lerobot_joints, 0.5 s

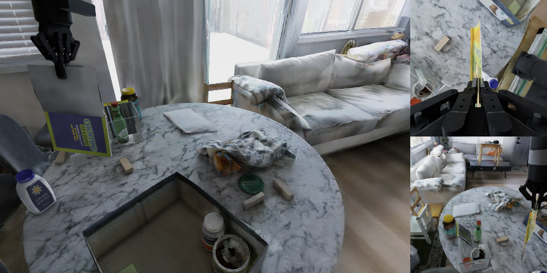R joints -181 -97 92 -72 -97 65, 380 100 381, -24 -11 -96, -87 -41 26, 3. Camera 136 -506 562, 68 47 -57, 57 -82 1
{"j1.pos": -180.8, "j2.pos": -96.7, "j3.pos": 92.2, "j4.pos": -71.6, "j5.pos": -96.8, "j6.pos": 64.7, "grip.pos": 3}

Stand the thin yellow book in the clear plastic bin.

{"j1.pos": -177.8, "j2.pos": -91.3, "j3.pos": 79.6, "j4.pos": -64.4, "j5.pos": -96.1, "j6.pos": 67.5, "grip.pos": 0}
